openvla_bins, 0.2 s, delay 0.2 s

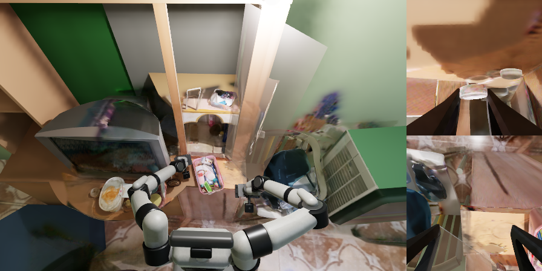R 231 319 1235, 1 43 90, -100 -2 2, 79. L -140 157 1456, -21 0 98, -96 21 -21, 29. Camera 1325, -1 -56 -83

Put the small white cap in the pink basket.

128 128 128 128 128 128 227 134 121 106 128 128 128 59
